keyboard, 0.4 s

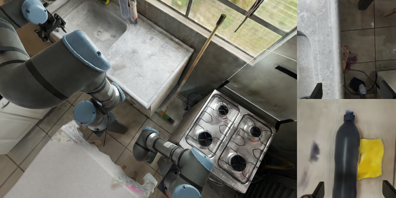R -26 1704 -53, -9 97 -23, -53 -24 -82, 87. L -498 678 550, -1 100 2, -63 1 -77, 88. Camera 1821, 0 96 27, 100 0 0

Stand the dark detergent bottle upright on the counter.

R> d5 f6 s5 e1
